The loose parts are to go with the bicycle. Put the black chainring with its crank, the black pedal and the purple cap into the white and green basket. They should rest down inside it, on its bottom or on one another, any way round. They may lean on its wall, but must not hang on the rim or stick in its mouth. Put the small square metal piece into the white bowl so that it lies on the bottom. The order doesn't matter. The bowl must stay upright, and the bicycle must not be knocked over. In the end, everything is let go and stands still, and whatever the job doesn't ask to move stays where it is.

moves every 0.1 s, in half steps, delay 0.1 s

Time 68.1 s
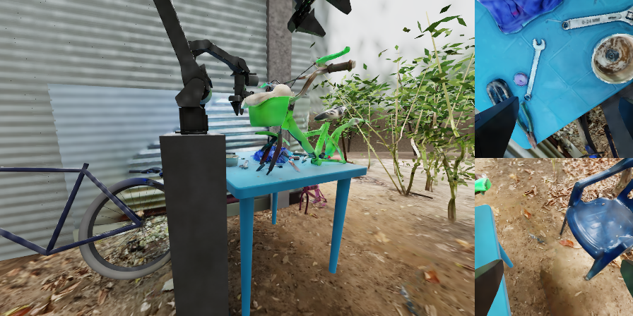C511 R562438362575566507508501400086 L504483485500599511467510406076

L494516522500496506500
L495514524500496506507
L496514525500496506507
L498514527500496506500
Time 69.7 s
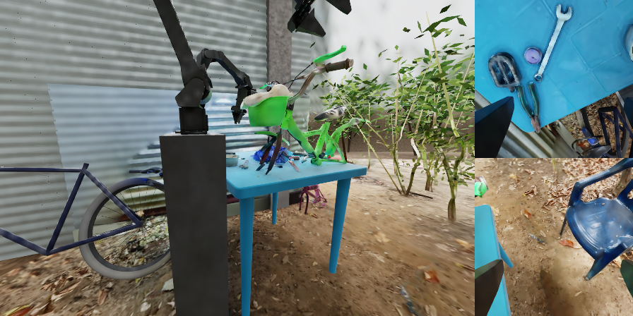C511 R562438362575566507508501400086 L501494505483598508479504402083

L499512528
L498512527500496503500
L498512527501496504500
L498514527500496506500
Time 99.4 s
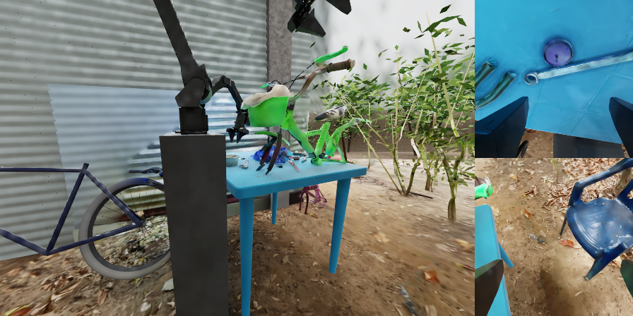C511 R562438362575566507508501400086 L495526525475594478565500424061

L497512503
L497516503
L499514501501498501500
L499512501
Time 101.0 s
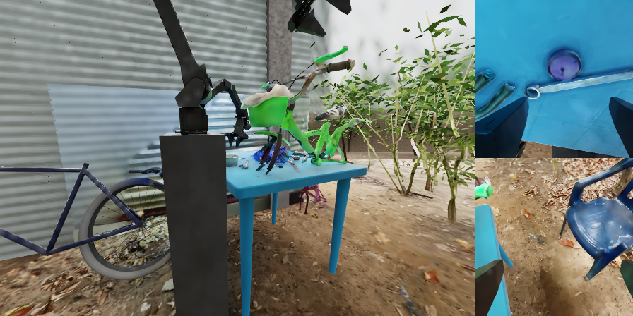C511 R562438362575566507508501400086 L494534526474594478567501426061

hold
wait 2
L499510499
L497522497
L497528497
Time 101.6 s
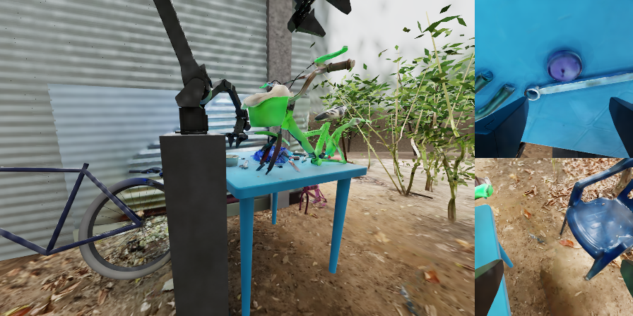C511 R562438362575566507508501400086 L494535525474594478567500426061

L497526494
L497520497
L497520497
L499518496
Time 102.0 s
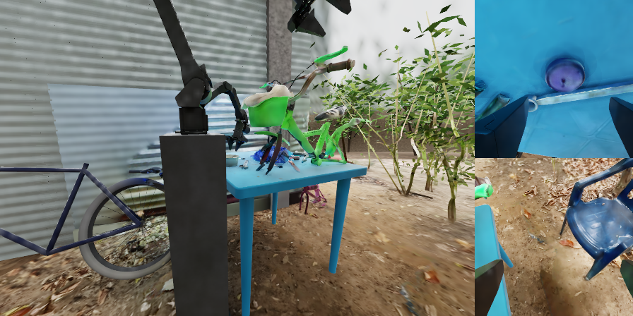C511 R562438362575566507508501400086 L493540525475594478567501426061

L499518496
L499516496
L497514497
L499512499
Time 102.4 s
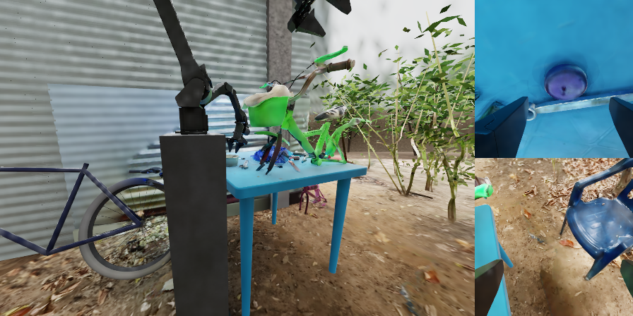C511 R562438362575566507508501400086 L493544524475594478567501426061

L499512499
L499510499
L499508499
L499506499
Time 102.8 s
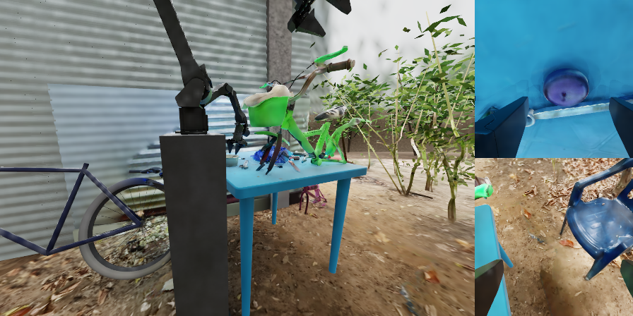C511 R562438362575566507508501400086 L492545524475594478567501426061

L499508499
L499510496
L499510496
L499508499
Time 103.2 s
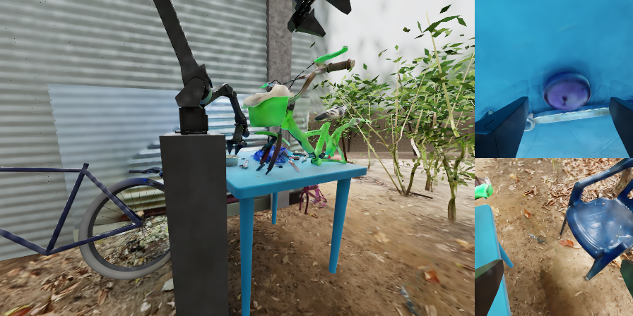C511 R562438362575566507508501400086 L492547524475594478567501426061

L499510499
L500510500
L499510499
L500508500
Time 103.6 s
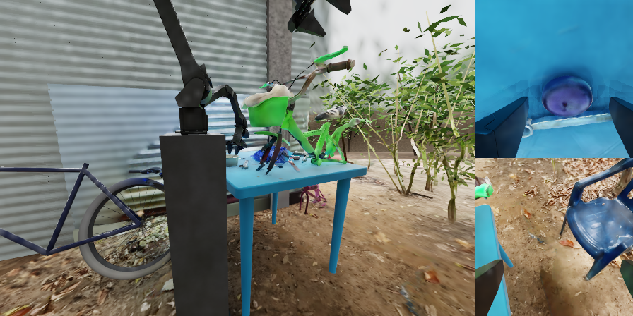C511 R562438362575566507508501400086 L492549524475594478567501426061

L499504499499500501460
L500500500499500501460
L500500500500500500460
L499500499500500500467
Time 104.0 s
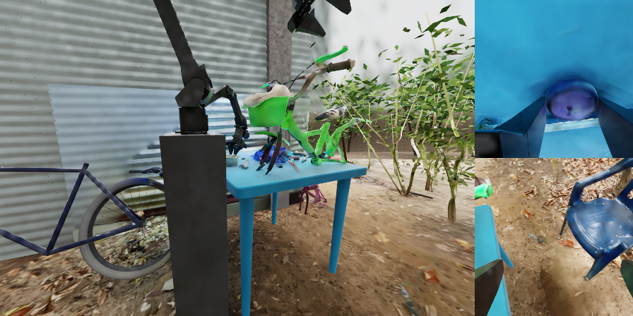C511 R562438362575566507508501400086 L492549524474594477567500426034

L499500499500500500467
L503500500500500500467
hold
hold
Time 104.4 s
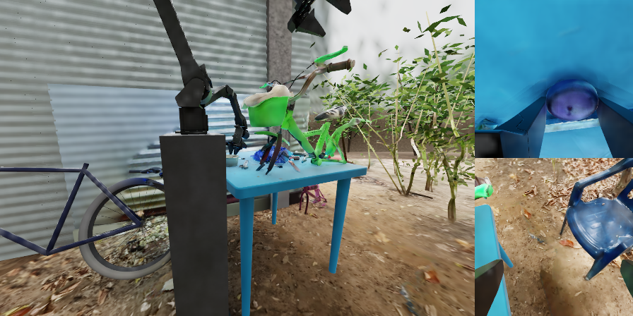C511 R562438362575566507508501400086 L492549524474594477567500426033

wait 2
L499476499
L499450499
L506420495501504499490
L512402489503506497490
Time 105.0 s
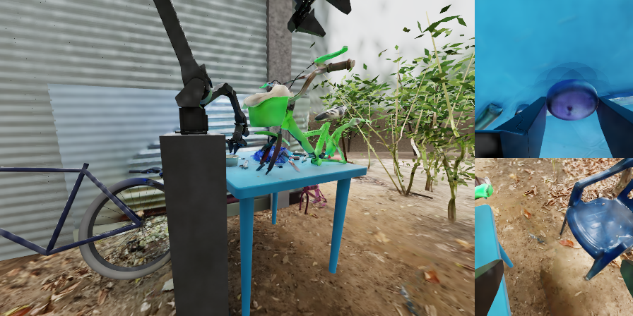C511 R562438362575566507508501400086 L492541523474594478567500426033

L515392475503512494490
L518392461504518493490
L520398446506522489490
L521404437506524489490
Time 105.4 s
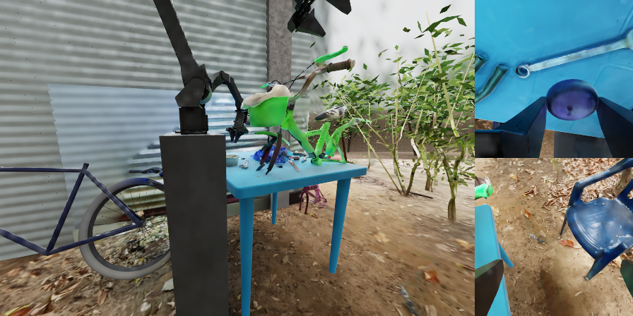C511 R562438362575566507508501400086 L495522518476595482560500420033

L517410427506526489490
L517412421508530488490
L512420413508532485490
L510424408508532485490
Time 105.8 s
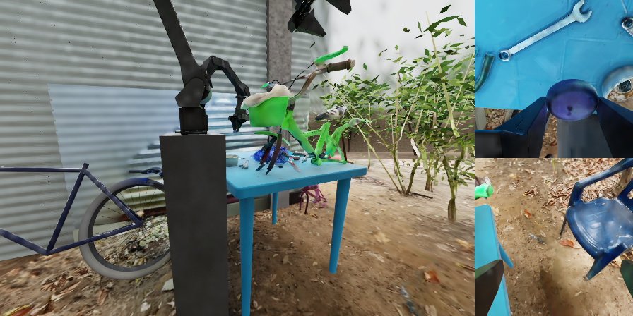C511 R562438362575566507508501400086 L499502502483598492541500409033

L506428404508532482490
L505430403508534482490
L504430404506534480490
L504428404505532482490
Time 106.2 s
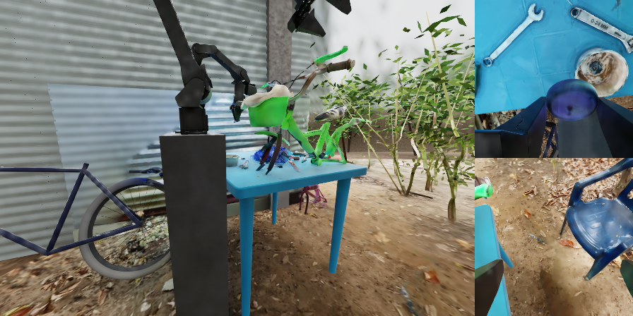C511 R562438362575566507508501400086 L500489485493600499522501402033

L505424408502530482490
L505424408502530482490
L509420410501528483490
L510418411499528484490
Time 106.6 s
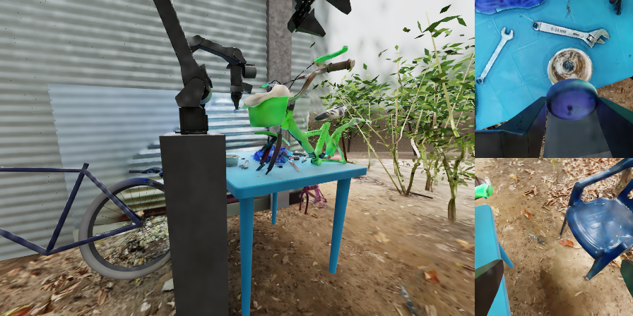C511 R562438362575566507508501400086 L501474467505600501500501400033

L520418413498528486490
L527420415496528487490
L526448440497520491490
L521474467499510496490
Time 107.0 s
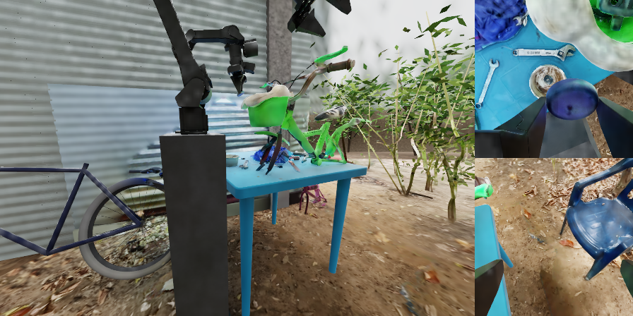C511 R562438362575566507508501400086 L506459450514599498482501402033

L519488479500506500490
L519488479500506500490
L518488478499508499490
L518488478499508499490
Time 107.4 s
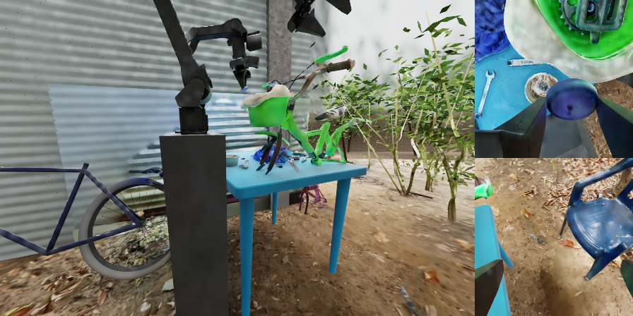C511 R562438362575566507508501400086 L510456445515599497476500403033

L521488478499508499490
L518488481499506499490
L519494482500506500490
L523500481501506501490
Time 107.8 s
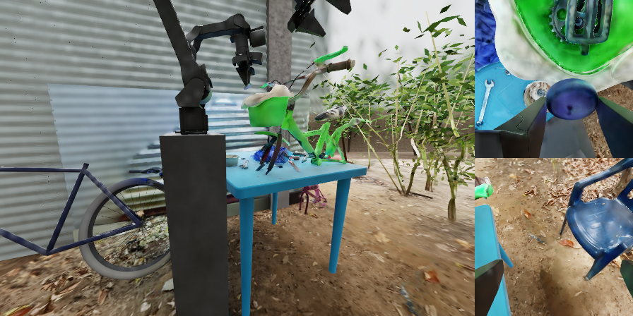C511 R562438362575566507508501400086 L513454442515599496472500404033

L526504481501506501490
L525502483500506500490
L523502484500508500490
L525502483500508500490
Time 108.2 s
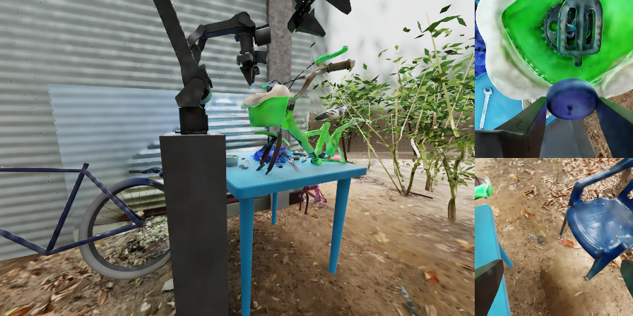C511 R562438362575566507508501400086 L518455438514599495468500405033

L526502481501506501490
L525500483500506500490
L522506485501504501490
L520514487501504501490
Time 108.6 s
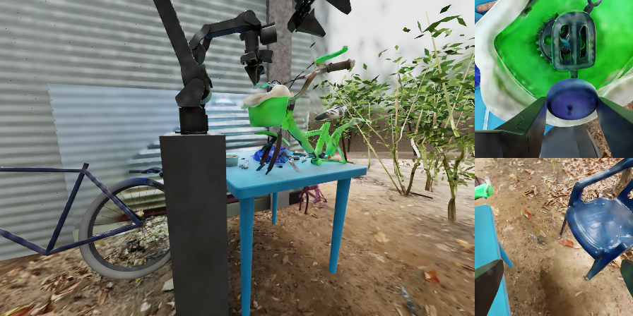C511 R562438362575566507508501400086 L523456435513599495464500407033

L520518487503504503490
L520518487503504503490
L522516488503504503490
L522516488500504503490
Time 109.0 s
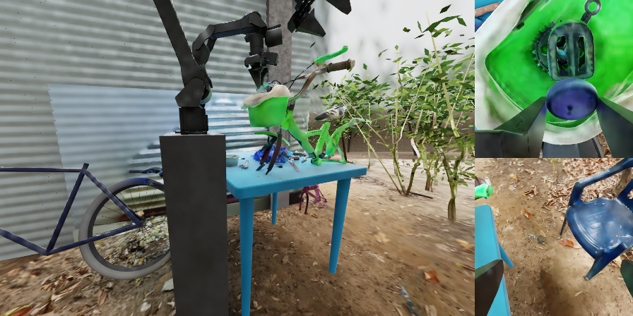C511 R562438362575566507508501400086 L526459432510599496462501408033

L522516488501506504490
L519514488
L516518491503502503490
L510524493504502504490
